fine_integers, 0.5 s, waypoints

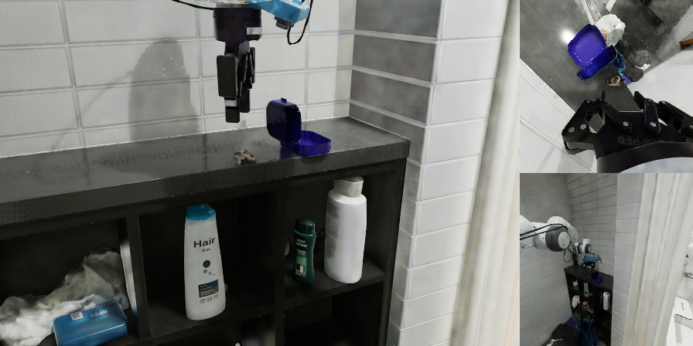R 761 -36 370, 0 0 -100, -49 87 0, 67. Camera 250 490 545, 62 -70 -36, -75 -66 -1
76096,-3609,37022,-8025,30359,47,6723

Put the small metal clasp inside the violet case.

75494,-4256,30023,-8037,30381,21,6752
